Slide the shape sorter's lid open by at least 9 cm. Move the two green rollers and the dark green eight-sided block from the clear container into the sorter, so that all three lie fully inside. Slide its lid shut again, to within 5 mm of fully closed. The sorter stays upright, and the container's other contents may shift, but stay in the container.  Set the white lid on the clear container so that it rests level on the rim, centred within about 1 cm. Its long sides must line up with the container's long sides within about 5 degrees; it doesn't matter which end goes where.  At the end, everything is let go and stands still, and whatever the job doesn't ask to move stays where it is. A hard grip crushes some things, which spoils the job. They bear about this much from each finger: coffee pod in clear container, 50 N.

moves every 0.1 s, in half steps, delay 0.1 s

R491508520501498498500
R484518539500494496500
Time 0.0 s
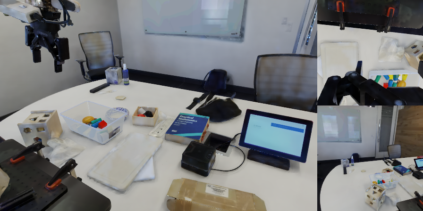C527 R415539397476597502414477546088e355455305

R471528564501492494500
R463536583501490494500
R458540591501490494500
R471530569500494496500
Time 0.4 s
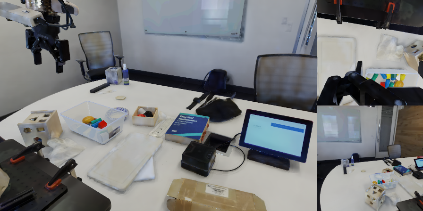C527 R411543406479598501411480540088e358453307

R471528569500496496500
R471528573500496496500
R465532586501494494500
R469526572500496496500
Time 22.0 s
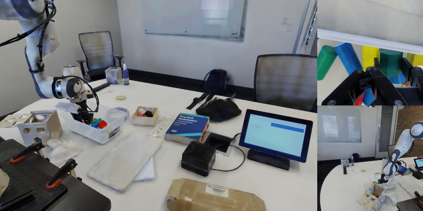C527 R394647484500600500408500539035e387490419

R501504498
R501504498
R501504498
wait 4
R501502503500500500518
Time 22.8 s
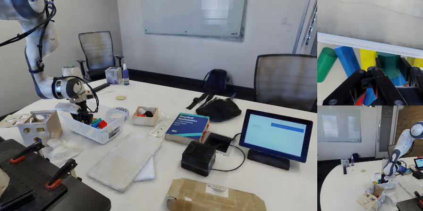C527 R394648484500600500408500539035e387490419

R501502503500500500518
R501502503500500500515
R499500506500500500506
R499498509
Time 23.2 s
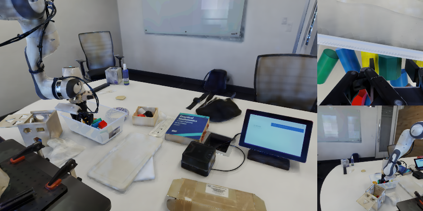C527 R394648483500600499408500539053e387490419

R499498509
R499498509
R499498506
R499500506
hold
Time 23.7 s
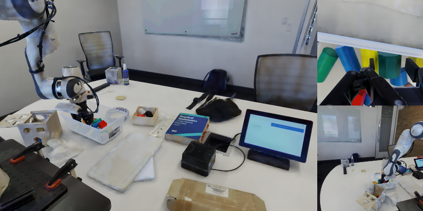C527 R395648484500600500408500539053e387490419

hold
R498508499
R497514498
R497520498
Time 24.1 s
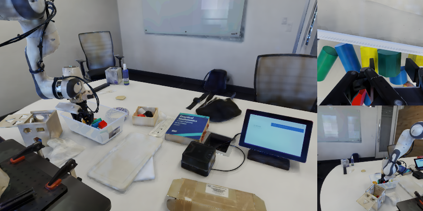C527 R395648484500600500408500539053e388490419

R498522499
R499518502
R499510502
R498506503
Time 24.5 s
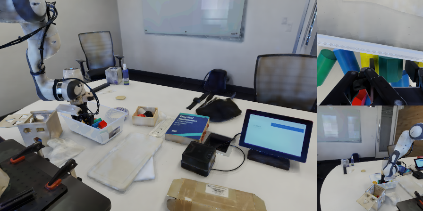C527 R395651484500600499408500539053e388492420

hold
R499500502503500499460
R499500502503500499460
R499500502503500499460
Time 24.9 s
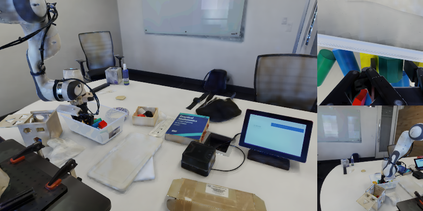C527 R394651484500600499408500539040e388492420

R500500500503500499461
R501502498500500500462
R501502498500500500462
R502502497500500500462
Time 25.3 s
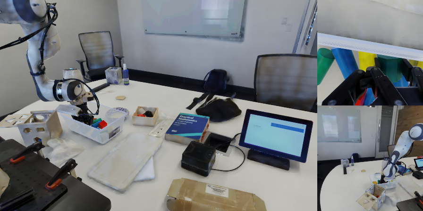C527 R394651485500600500408500539038e387492419

R502502497
R502500497
R501500498
R501500498
R502500497
R501500498
R500500496
R499500497
R500500496
R500500496
R500500496
R500500496
R500480496
R500458496
R500422496
R500386496
R500352496
R498330487
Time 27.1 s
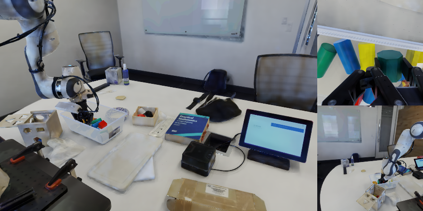C527 R395643486500600502408500539038e387486416

R489322479
R477320472495500501490
R440344460490508506490
R406368451485516510490
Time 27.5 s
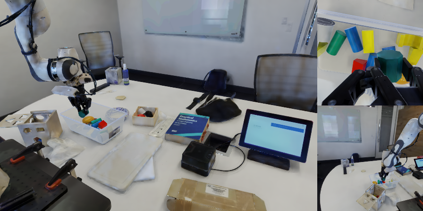C527 R394621487501600502408500539038e384472408

R384412448482522510490
R379444449482522510490
R387468452483520509490
R394480456485520510490
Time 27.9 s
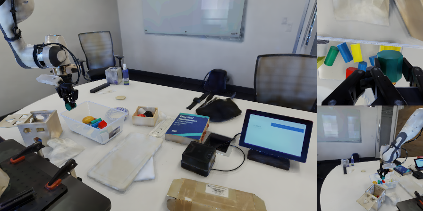C527 R378612482498600495412500548038e379464402

R397482458485520510490
R400480461485520510490
R399478463485520510490
R396476464484520511490
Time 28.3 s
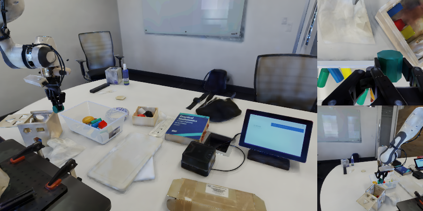C527 R365613477494599490417501556038e375464402

R398476465484520511490
R403476468485520510490
R414476472488518509490
R425478477489514507490
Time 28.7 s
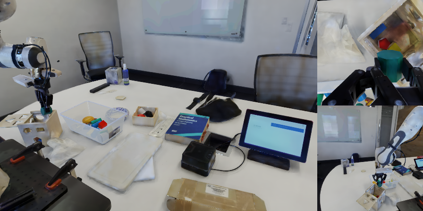C527 R351613473489598485423501564038e372464401

R438478479489512507490
R447478483491510507490
R460478488491508507490
R464478490491506507490
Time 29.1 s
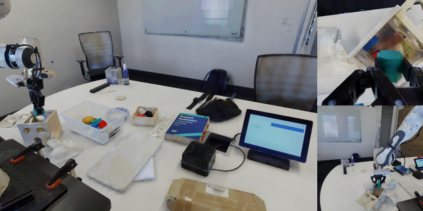C527 R345613471487598484426502567038e370464401

R467480490491504507490
R464480490494504506490
R463480492494504506490
R461480491494506506490
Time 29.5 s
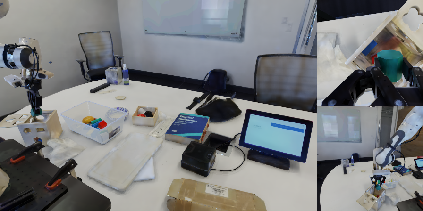C527 R343613470486598483427502569038e369464401

R463480492494504506490
R469480493494504506490
R475480495494502506490
R480482495494502506490
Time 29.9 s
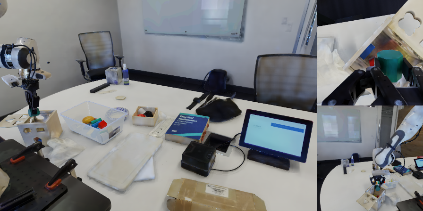C527 R340613470486597482428502570038e369464401

R481482496494502506490
R481482496494502506490
R481482496494502506490
R485482498495500504490
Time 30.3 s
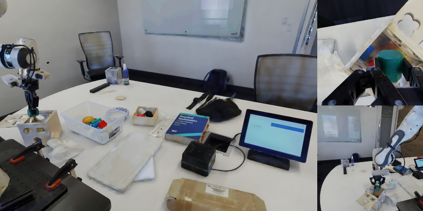C527 R339612469484597481429502570038e369464401

R490484501
R497488501
R503492499
R504496498
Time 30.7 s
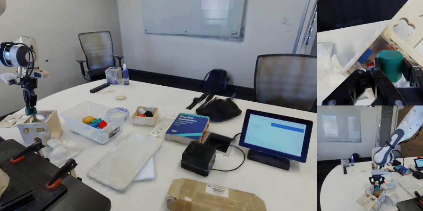C527 R338611469483597480429503570038e369464401

R504498498
R504500498
R504502498
R504502498
hold
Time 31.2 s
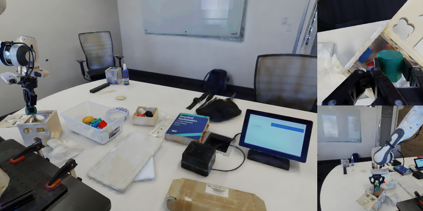C527 R338610470483597480429502570038e369463401

hold
hold
hold
hold
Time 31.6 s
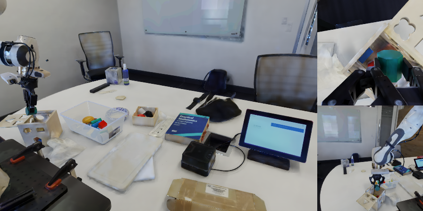C527 R338610469483596480429503570038e369463401

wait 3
R499518502
R499536502
R499566502
R499594506
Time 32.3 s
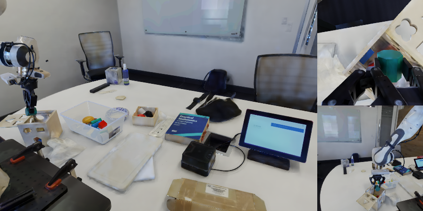C527 R338612468483596479429503570038e369465402

R498586508
R498590511
R497588517
R497588521
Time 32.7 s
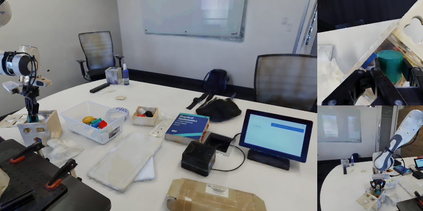C527 R338623466483596479429503570038e369470407

R496592523
R497586524
R498578522
R498566522
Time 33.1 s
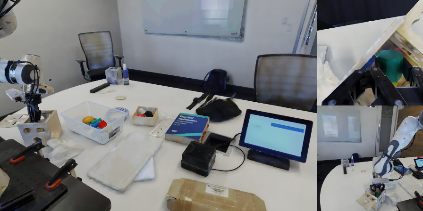C527 R338632466483596479429503570038e368475411

R501560522
R500500500500500500490
hold
hold
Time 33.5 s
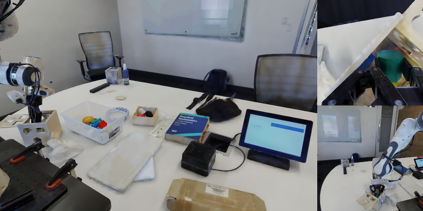C527 R338632467483596479429502570038e368476412

hold
R502500504502500497490
R503502511505500496490
R505508515506500494490
R506516517509500493490
R505524515507500492490
R506532510506500494490
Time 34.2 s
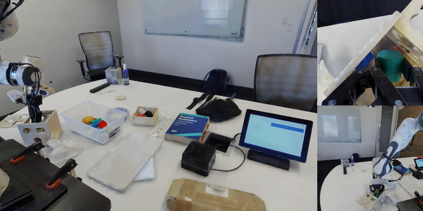C527 R338632468483597481429501570038e368476412

R505540508504498493490
R505546508504498493490
R504548509504498493490
R506548510504498493490
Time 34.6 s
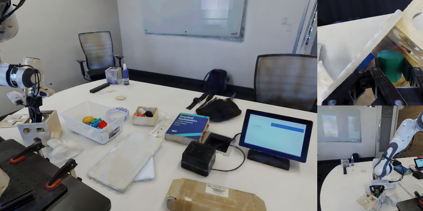C527 R338634468483597482429501571038e368477413

R506544510501498494490
R506544510501498494490
R505546512501498494490
R505546512501498494490
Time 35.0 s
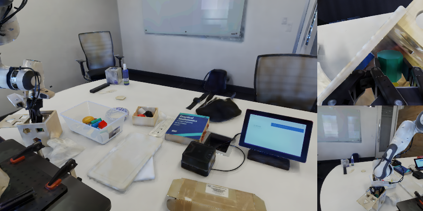C527 R338637467483597481429501571038e368479414

R505540512503498495490
R505536512503498495490
R505530512503498495490
R505528512501498494490
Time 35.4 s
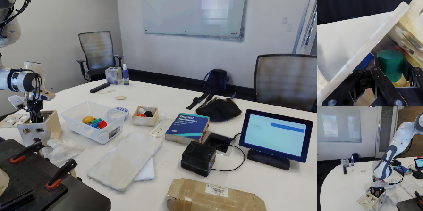C527 R338639467483597481429501571038e368481415

R505526512501498494490
R505526512501498494490
R505524512503498495490
R503518511
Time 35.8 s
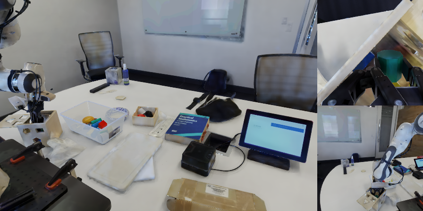C527 R338641468484597481429502570038e367482415

R502510508
R501502505
R501496503
R500494500
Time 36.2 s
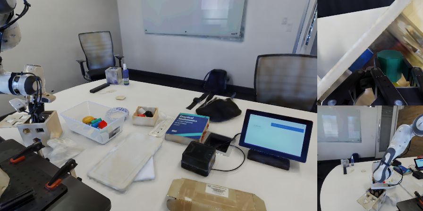C527 R339643469486597483428502570038e366484416

R501494498
R500494496
R500494496
R500494496
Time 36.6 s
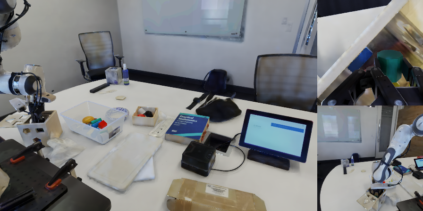C527 R339643469486597483429502570038e366484416

R500494496
R500494496
R500494496
R500494496
R500494496
R500496496
R499498497
hold
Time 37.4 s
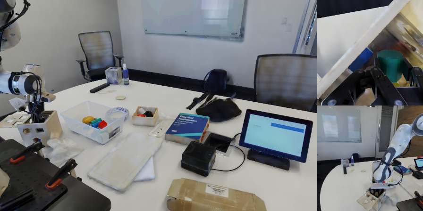C527 R339642469486597483429502570038e366483416

hold
hold
hold
R499500502500500500514
R499500502500500500508
